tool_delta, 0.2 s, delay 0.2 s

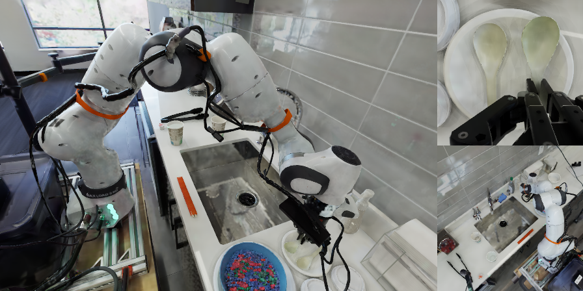R 303 623 402, -2 100 0, -53 -2 85, 11. Camera 657, 3 56 83, 100 -5 0

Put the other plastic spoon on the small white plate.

R498496501501499500489
